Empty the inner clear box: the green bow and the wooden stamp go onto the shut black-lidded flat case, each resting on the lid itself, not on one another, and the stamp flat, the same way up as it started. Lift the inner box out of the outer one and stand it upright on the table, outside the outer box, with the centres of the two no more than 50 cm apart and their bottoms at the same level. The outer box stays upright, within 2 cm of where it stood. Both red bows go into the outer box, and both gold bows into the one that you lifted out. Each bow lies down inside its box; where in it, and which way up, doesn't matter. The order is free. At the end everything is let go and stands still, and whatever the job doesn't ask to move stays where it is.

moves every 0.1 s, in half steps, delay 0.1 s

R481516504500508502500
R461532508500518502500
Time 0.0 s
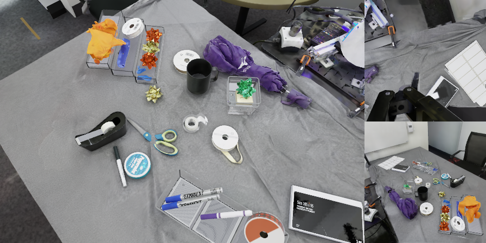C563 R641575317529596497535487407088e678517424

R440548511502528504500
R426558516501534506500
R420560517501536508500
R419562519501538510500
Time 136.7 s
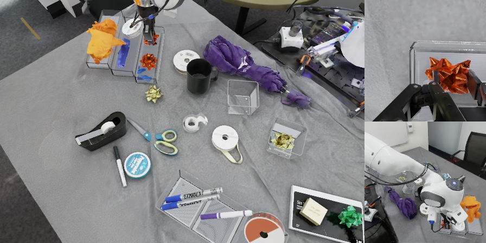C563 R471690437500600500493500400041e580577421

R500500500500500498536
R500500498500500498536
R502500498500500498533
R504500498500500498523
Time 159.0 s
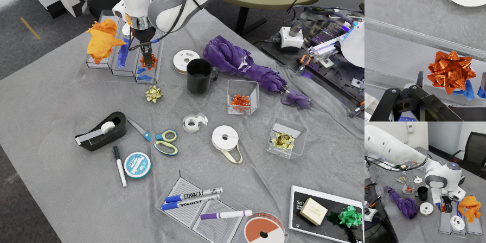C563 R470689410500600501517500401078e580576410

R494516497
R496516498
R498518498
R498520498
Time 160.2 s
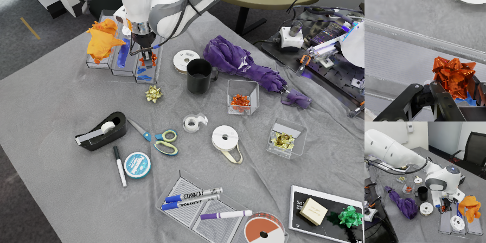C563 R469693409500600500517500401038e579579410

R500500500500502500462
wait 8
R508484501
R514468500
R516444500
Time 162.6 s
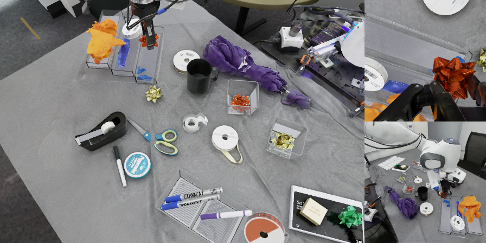C563 R476661401499600498526499403038e589553408

R627486462504480498490
R627488464504480498490
R627490464504480500490
R625488466504478500490
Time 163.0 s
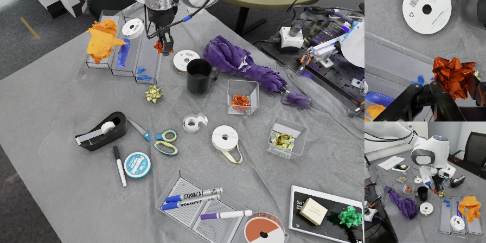C563 R489661394500600498532498405038e596543406

R625488466506478501490
R625488466506478501490
R623488466504480502490
R620488467504480502490
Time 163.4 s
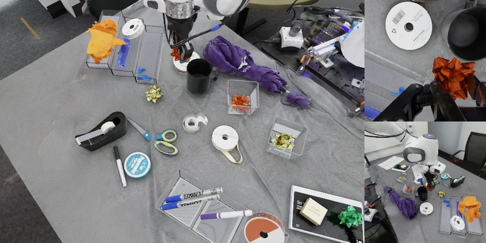C563 R502661387501600498538498408038e603536404

R620486469504480502490
R620486469504478502490
R618486469504478502490
R618488467504478502490
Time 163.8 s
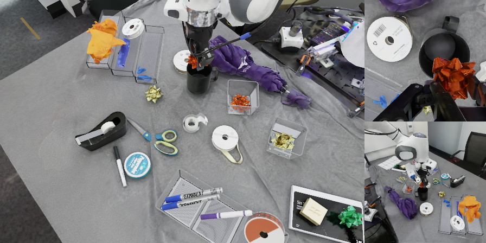C563 R515661380501600498544498410037e611530403

R616488469504478502490
R616490469504480502490
R614490471504480502490
R614494471504482502490
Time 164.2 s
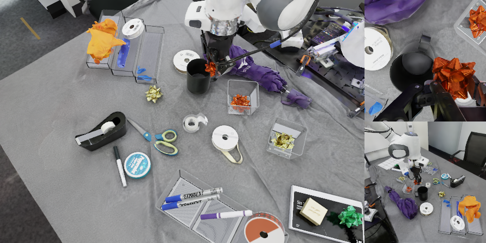C563 R528661373501600498551498414037e618525402

R612496472504482504490
R588496484504486504490
R580504489504486504490
R569510492504486504490
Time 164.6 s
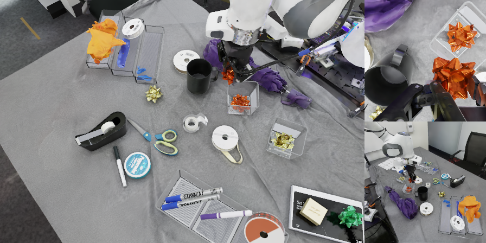C563 R539662368501600498556498417037e623523401

R565516493504486502490
R555512496504486502490
R544514501504488502490
R534514504504488504490
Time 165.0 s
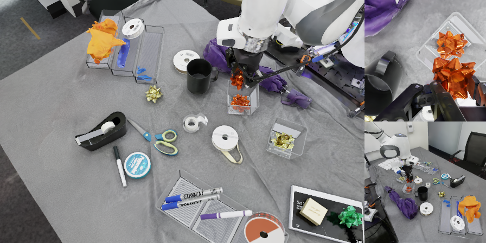C563 R544665366502600499559498419037e624522400

R530516505504490504490
R528518505504490502490
R526518505504490502490
R524520503502490502490
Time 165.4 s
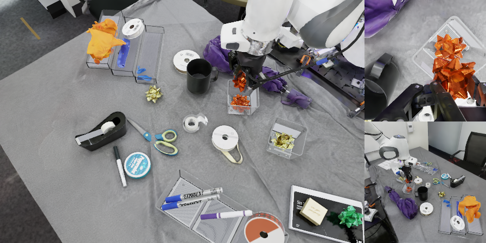C563 R546667366501600499561499421037e624522400

R522522502502490502490
R522520502502490502490
R520514504502492502490
R520508504502492502490
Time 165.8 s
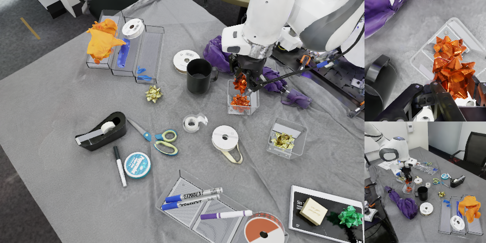C563 R547670365501600499561499421037e623523400

R518504504502492502490
R518502504504492502490
R518502504504492502490
R518502504502494500490
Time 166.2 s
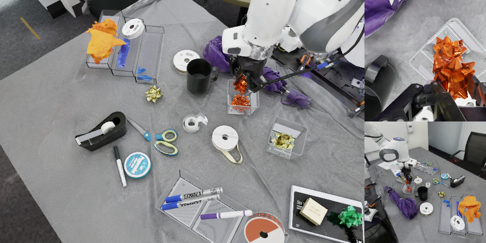C563 R547670365500600500563500422037e622523399

R513498506
R508496505
R502492504
R500492504
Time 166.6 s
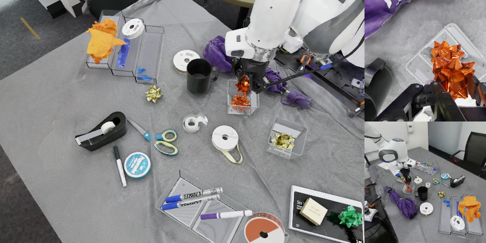C563 R549671365500600500564500423037e623523399

R500492504
R500496504
hold
hold
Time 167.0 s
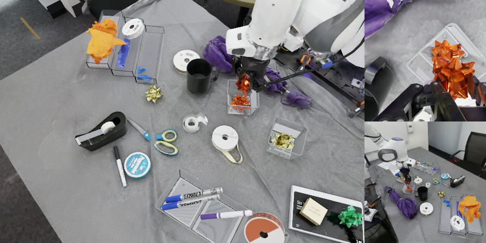C563 R549670366500600500564500423037e623522399

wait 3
R498522498
R496542498
R496558498
R494566495
R493564493
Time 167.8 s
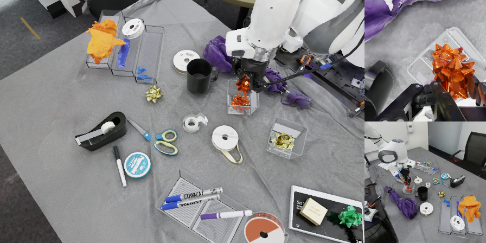C563 R550674367501600500564500424037e621524399

R489548491
R489540491
R487534490
R487532490
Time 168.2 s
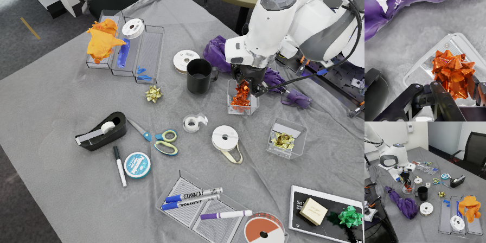C563 R551680367501600500565499424037e617526398

R487532490
R487532490
R487534488
R487530488
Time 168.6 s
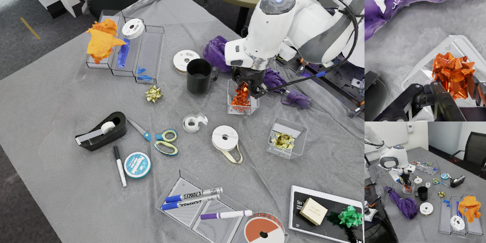C563 R551682367501600500565499424037e615527398

R487524488500504502529
R485518488500504502529
R485514488500504504529
R483514488500504504521
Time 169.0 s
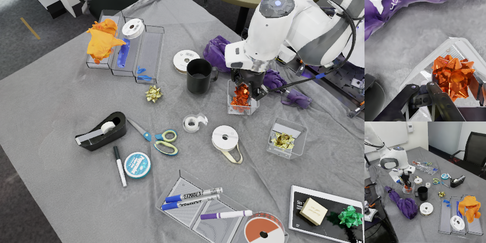C563 R551684367501600500566499425054e614528397

R485514488500504502512
R487514490
R489510493
R492506497
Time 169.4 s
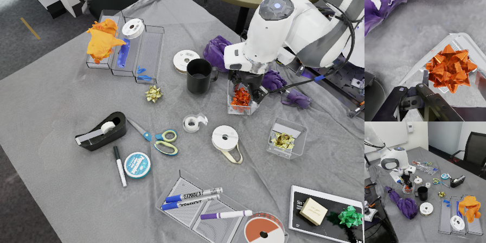C563 R550685366500600500565500424066e613529396

R496502500
hold
hold
R502496500
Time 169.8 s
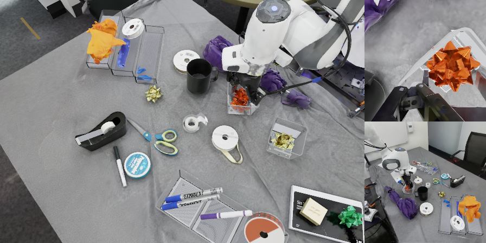C563 R549685366500600500564500423066e612530396

R502496500
R502496500
R502496500
R502496500
R502496500
R502496500
R502496500
R502496500
R502496500
R502496500
R504498500
R504498500
R504500502
R504500502
R511484505
R517468508
R519444508
R519424508
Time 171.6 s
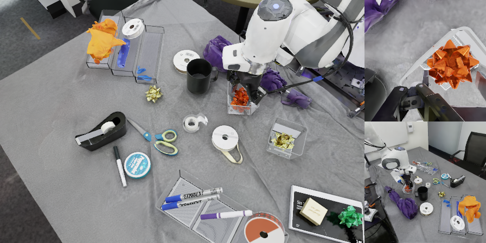C563 R549683366500600500565500424066e615528397

R513406506
R508398505
R489406505498486498500
R471420507498474498500
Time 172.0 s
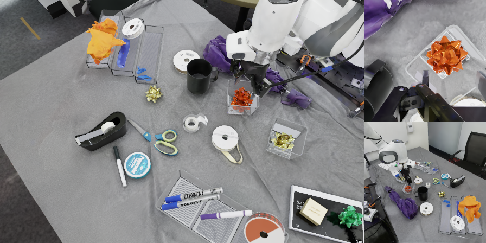C563 R549669366499600501565502424066e623523399

R447448510498468498500
R422470509496468496500
R407490508496472496500
R397504506497476494500
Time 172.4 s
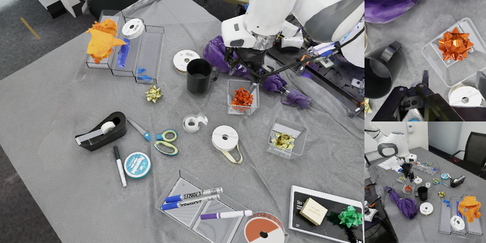C563 R541660368497600502576503435066e626521401

R391516504497476494500
R387524503497474494500
R385526505497472494505
R384526507499470494505
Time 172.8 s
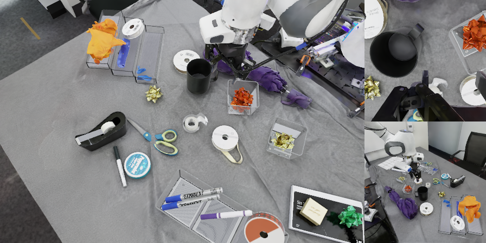C563 R528660369497600501583503444067e619525401

R382526507499470494505
R382524507499468494500
R380524509498468496500
R380526509498468496500
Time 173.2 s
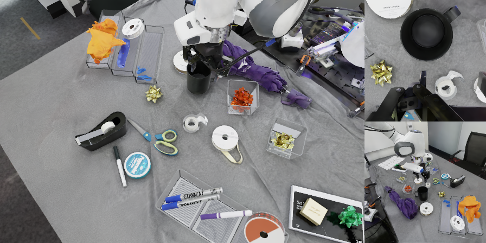C563 R513660371498600501590502456072e610531401

R382526509498470496500
R382528509497470494500
R382532507497472494500
R381536507496472496500
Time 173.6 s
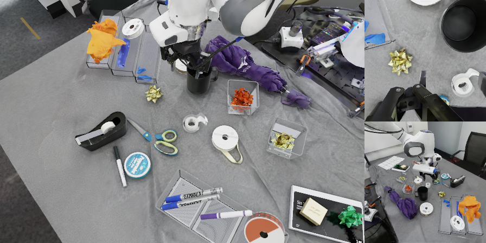C563 R499660373498600502595502468072e601539401

R382548507496470496500
R387558505496466496500
R413554502496474496500
R429564502494474495505
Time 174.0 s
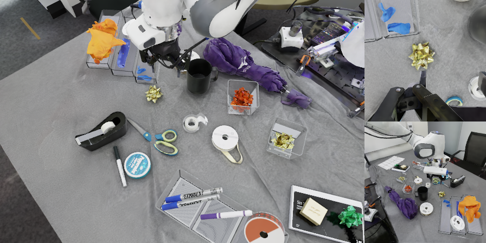C563 R486663374499600502598502482072e593548401

R443568502494476495505
R449568502494476497505
R460558501496480498500
R468554502496484498500
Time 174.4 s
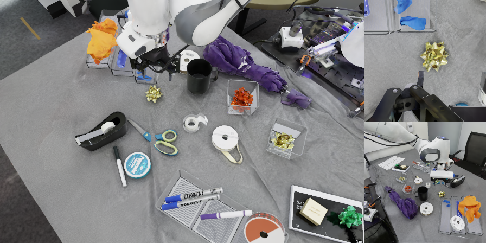C563 R480670374499600502600501492077e588557401

R472548501494486497500
R476546501494488497500
R478544502494490497500
R479542504496490496500
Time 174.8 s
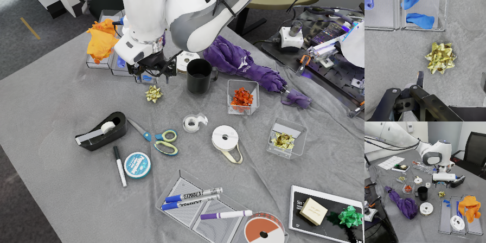C563 R478674374499600502600501496078e585561401

R481542504496490498500
R481542504496490498500
R484540502494492497500
R486534502494494497500
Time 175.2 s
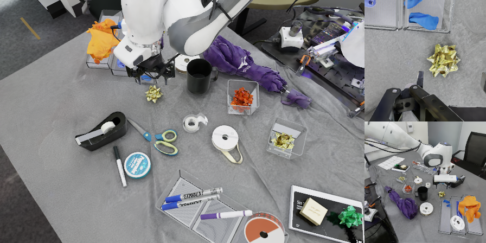C563 R477676374499600502600501499078e584563401

R488528501494496497500
R488524503494496497500
R490522503494496497500
R490522503494496497500
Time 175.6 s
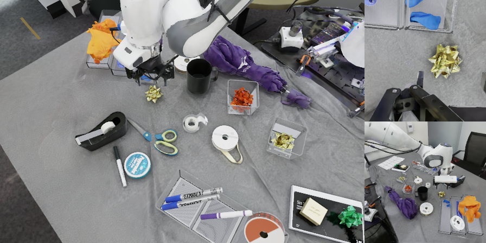C563 R476677374499600502600501500078e584565401

R492522503
R494516501
R496510498
R498502496
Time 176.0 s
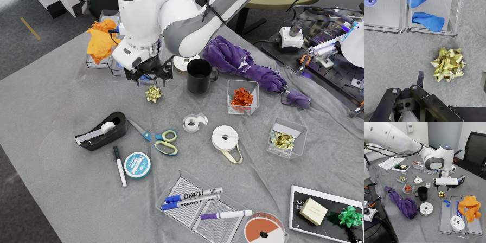C563 R475680375500600500600500501078e582568402

R501496494
R502494496
R504496498
R504498500
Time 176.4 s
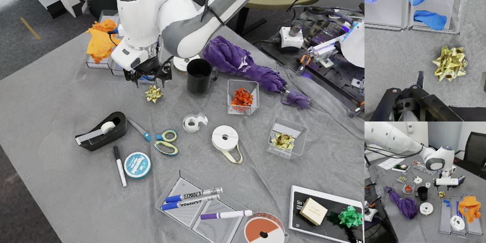C563 R475680374500600499600500502078e582569402

R506498501
R506498501
R506498501
R506498501
R506498501
R506512503
R506526503
R504540504
R500550504
R496544504
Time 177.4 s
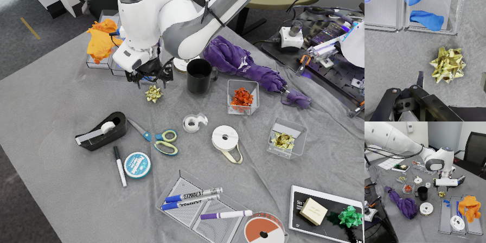C563 R477683375502600500600498502078e582570402

R492542501
R486538498
R486536498
R484530498501500506500
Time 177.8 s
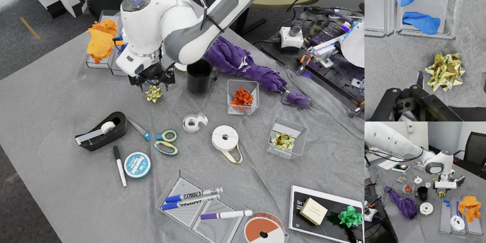C563 R478688375503600500600497501078e581572402

R484528498501500506500
R482528498501500506500
R482528498499500506500
R482530500499500506500
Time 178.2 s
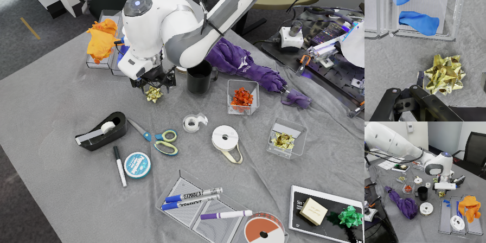C563 R479691375503600500600497502078e581573402

R480530500499500508500
R480524500499500508460
R480518500499500508460
R480514500501500506460
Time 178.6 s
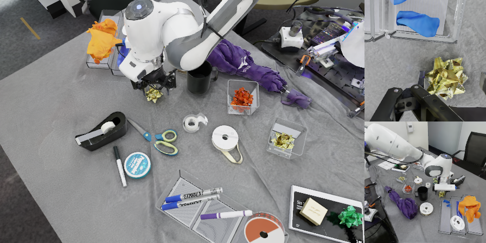C563 R479693375503600500600497502065e581574402

R480510500501500506460
R480510500501500506460
R480510500501500506460
R482510498499500506466
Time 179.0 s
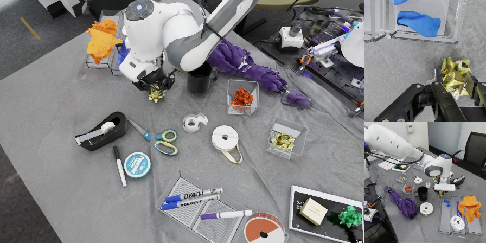C563 R478693375502600500600498502025e580574402

R486510498500500504475
R492512501500500502476
R496514502500500502476
R498514502
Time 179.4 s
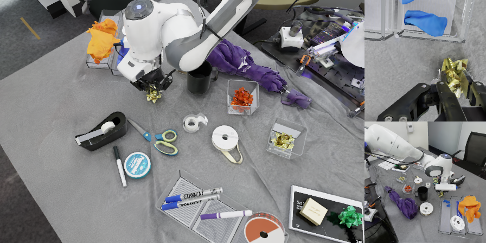C563 R476693375500600500600500501024e580575401

R500514502
R502514502
R502514502
R502514502
R502514502
R502514502
R502514502
R502514502
R502514502
R502514502
R504514502
R504514502
R504514502
R504514502
R504514502
R504514502
R510498503
R518482504
R518458504
R522434504
